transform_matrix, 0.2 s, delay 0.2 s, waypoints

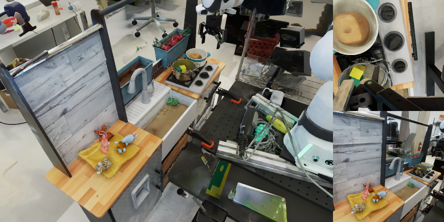R 553 -383 316, -2 1 -100, -100 8 2, 87. Camera 103 625 926, 41 -57 -71, -81 -59 0
matrix: -0.079 -0.997 -0.018 0.553 -0.997 0.079 0.008 -0.383 -0.007 0.018 -1.000 0.316; gripper: 0.087

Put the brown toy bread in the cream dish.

matrix: -0.083 -0.997 -0.005 0.558 -0.997 0.083 0.000 -0.387 0.001 0.004 -1.000 0.318; gripper: 0.086
